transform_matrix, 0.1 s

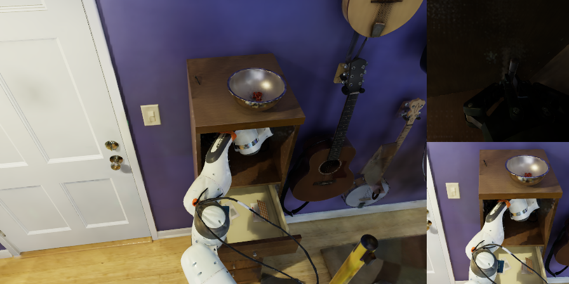R 845 94 289, 39 79 -47, 91 -27 31, 12. Camera -172 119 1278, 70 -5 -71, -7 -100 0
matrix: -0.116 0.912 0.394 0.845 0.553 -0.270 0.788 0.094 0.825 0.310 -0.473 0.289; gripper: 0.012

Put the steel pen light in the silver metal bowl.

matrix: -0.063 0.852 0.519 0.792 0.511 -0.419 0.751 0.075 0.857 0.313 -0.409 0.297; gripper: 0.000
